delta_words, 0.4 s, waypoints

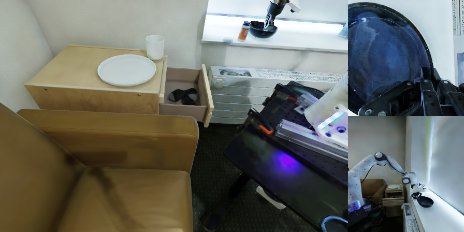R 559 351 1055, 8 97 21, -21 23 -95, 8. Camera 484, 4 72 69, 100 -6 0

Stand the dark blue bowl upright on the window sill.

R left 4 down 5 away 2 tipaway 1 ccw 1 tipleft 1 close 8
